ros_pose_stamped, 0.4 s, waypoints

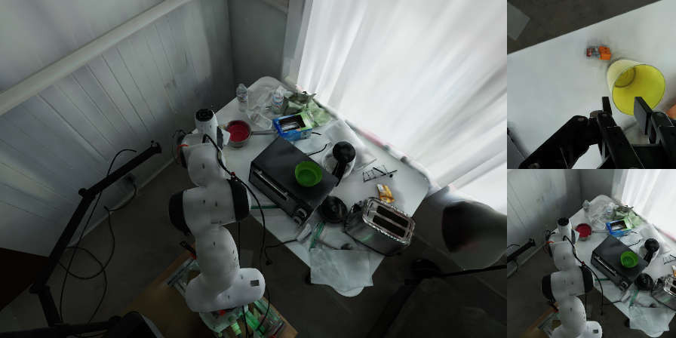R 382 525 141, 6 9 -99, 29 95 11, 31. Camera 40 -86 1268, 32 32 -89, 70 -72 0
pose: {position: {x: 0.3823, y: 0.5249, z: 0.1412}, orientation: {x: 0.146, y: 0.988, z: 0.051, w: 0.025}}
gripper: {position: 0.0308}

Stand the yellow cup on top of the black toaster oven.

pose: {position: {x: 0.3792, y: 0.5234, z: 0.0828}, orientation: {x: 0.176, y: 0.983, z: 0.057, w: 0.009}}
gripper: {position: 0.0346}
